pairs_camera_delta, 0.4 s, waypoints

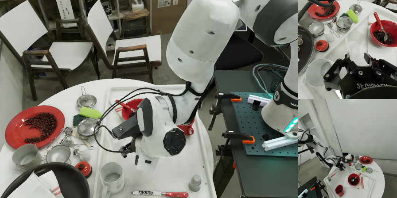R -78 179 909, -43 21 88, 75 -47 47, 52. Camera 875, 0 -70 -71

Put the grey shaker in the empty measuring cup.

position x=+61 y=-1 z=-44 rotation rx=-6.8 ry=+6.6 rz=+0.6 grip=+1
